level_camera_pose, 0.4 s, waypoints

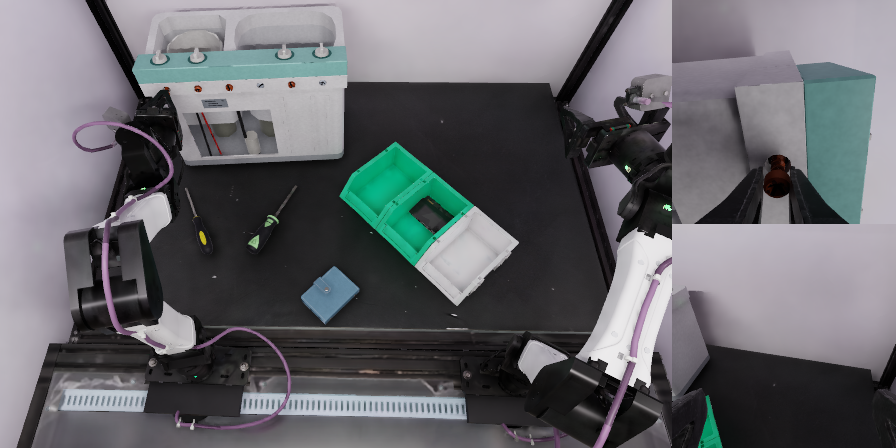R 395 551 495, -22 19 96, 97 1 22, 86. L -341 682 647, -7 0 100, 11 -99 1, 13. Camera 955, -1 88 47, 100 1 0
R599638374478519596597501522086 L415670412493500600511401501013

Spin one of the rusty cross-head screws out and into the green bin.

L417670402495501600511401501000
